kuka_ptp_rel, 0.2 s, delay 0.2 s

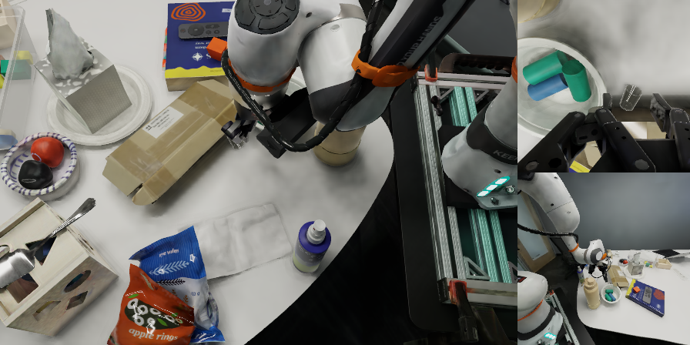R joints 39 9 -38 -152 -20 164 58, 437 -13 99, 8 -19 -98, 62 78 -10, 45. Camera 385 403 727, 4 -46 -89, -99 -10 0

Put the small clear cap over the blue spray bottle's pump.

PTP_REL {A1 0.42, A2 0.62, A3 0.11, A4 -0.29, A5 0.05, A6 1.01, A7 0.72}
GRIP(45.1)
